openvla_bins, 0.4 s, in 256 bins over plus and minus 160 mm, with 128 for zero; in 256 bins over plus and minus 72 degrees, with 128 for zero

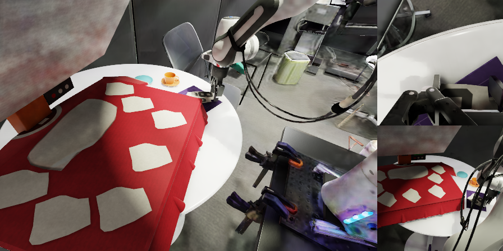R 125 -146 921, -10 73 68, 15 69 -71, 62. Camera 526, 10 -72 -69

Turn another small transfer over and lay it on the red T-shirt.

130 109 111 128 128 128 160
